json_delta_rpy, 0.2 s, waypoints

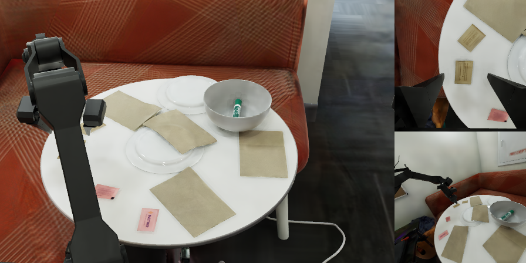R 480 189 61, 27 0 -96, -2 -100 0, 86. Camera -437 -162 790, 79 5 -62, 6 -100 0

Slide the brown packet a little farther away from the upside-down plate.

{"arm": {"position": {"x": 0.9, "y": 1.1, "z": -10.0}, "rotation": {"roll": -0.1, "pitch": 0.6, "yaw": -0.6}, "grip": 0.47}}
